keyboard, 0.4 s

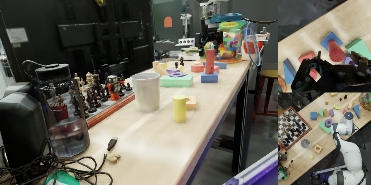R 317 136 854, -1 100 0, -90 -1 -44, 88. Camera 263, -3 32 95, 99 11 0

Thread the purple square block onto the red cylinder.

> a4 r36 w3 k4 e13 l2
